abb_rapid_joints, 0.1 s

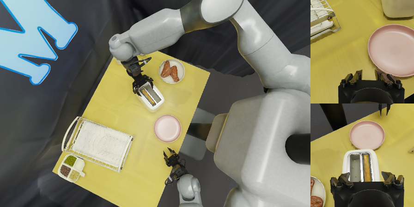R joints 45 74 -107 60 56 36 -80, 484 -55 235, -42 22 -88, 48 88 -1, 85. L joints 86 -1 10 -136 -64 13 -34, 217 233 81, 46 -22 -86, -46 -89 -1, 35. Camera 364 87 953, 6 -14 -99, -91 -41 0
T_ROB_R: MoveAbsJ [44.8,74.4,-107.2,59.8,55.8,36.3,-80.2], vmax, fine, tool0;
T_ROB_R: g_MoveTo 84.8;
T_ROB_L: MoveAbsJ [86.4,-0.9,10.3,-135.9,-64.5,13.2,-33.6], vmax, fine, tool0;
T_ROB_L: g_MoveTo 35.2;

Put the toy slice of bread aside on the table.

T_ROB_R: MoveAbsJ [43.3,74.3,-104.4,58.7,54.6,36.2,-81.9], vmax, fine, tool0;
T_ROB_R: g_MoveTo 85.7;
T_ROB_L: g_MoveTo 36.1;
